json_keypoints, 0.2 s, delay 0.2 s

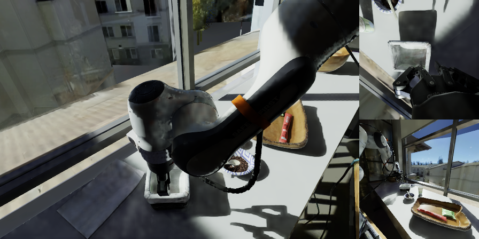R 613 272 141, 9 -14 -99, -56 81 -16, 45. Camera 333 566 645, 48 -67 -56, -83 -55 -7
{"arm": {"points": [601.7, 288.6, 259.5, 630.9, 245.8, 146.5, 594.8, 298.8, 135.8]}}

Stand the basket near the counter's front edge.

{"arm": {"points": [604.4, 291.7, 252.6, 632.0, 251.6, 138.3, 594.9, 303.7, 129.3]}}
